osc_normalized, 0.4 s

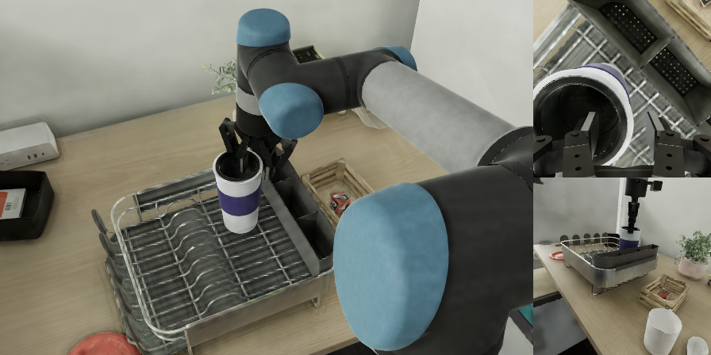R 624 77 225, 4 3 -100, -70 -71 -5, 38. Camera -48 353 972, 63 -28 -73, -40 -92 0

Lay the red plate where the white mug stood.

[-0.050, 0.253, 0.403, 0.000, 0.000, 0.000, 0.09]
